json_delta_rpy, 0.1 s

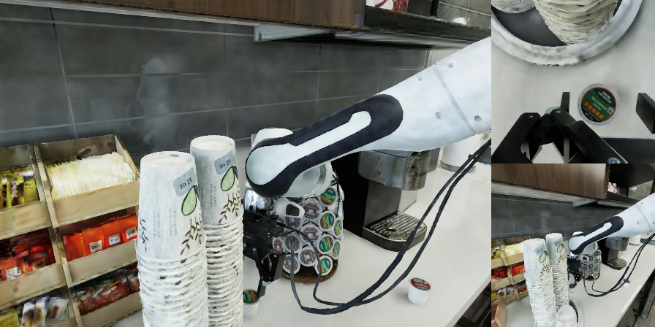R 608 250 78, -13 30 -94, 96 29 -3, 69. Camera 179 529 528, 80 -52 -31, -55 -84 -1

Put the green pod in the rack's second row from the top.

{"arm": {"position": {"x": -0.1, "y": -0.1, "z": -3.0}, "rotation": {"roll": 0.2, "pitch": -0.2, "yaw": 0.0}}}
